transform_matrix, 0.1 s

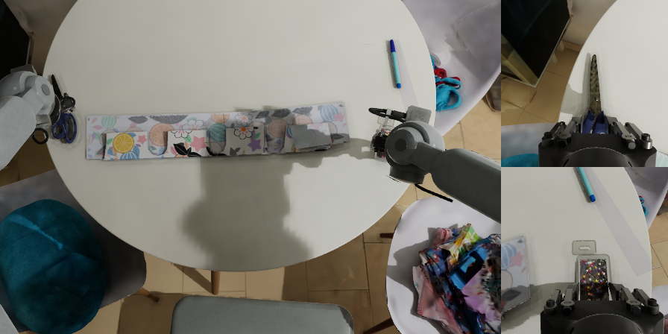R 594 -265 20, 43 -9 -90, -20 -98 0, 46. L 639 519 17, 40 19 -90, 43 -90 0, 34. Camera 111 29 1058, 37 2 -93, 6 -100 0
right matrix: 0.879 -0.200 0.433 0.594 -0.180 -0.980 -0.088 -0.265 0.442 -0.001 -0.897 0.020; gripper: 0.046
left matrix: 0.808 0.431 0.402 0.639 0.386 -0.902 0.192 0.519 0.446 0.000 -0.895 0.017; gripper: 0.034

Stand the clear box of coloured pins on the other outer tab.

right matrix: 0.875 -0.193 0.443 0.599 -0.173 -0.981 -0.085 -0.257 0.451 -0.002 -0.892 0.058; gripper: 0.001
left matrix: 0.811 0.411 0.415 0.635 0.368 -0.911 0.184 0.509 0.454 0.004 -0.891 0.053; gripper: 0.000
